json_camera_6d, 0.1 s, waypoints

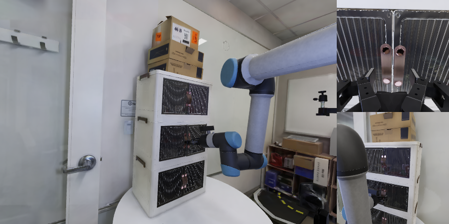R 135 183 835, -57 20 80, 82 2 58, 60. Camera 623, 5 -100 -3
{"arm": {"position": [0.135, 0.183, 0.835], "rotation": [-0.103, -0.979, 0.178, 0.817, 0.019, 0.577], "gripper": 0.060}}

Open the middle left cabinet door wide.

{"arm": {"position": [0.134, 0.181, 0.837], "rotation": [-0.103, -0.979, 0.177, 0.815, 0.019, 0.579], "gripper": 0.061}}
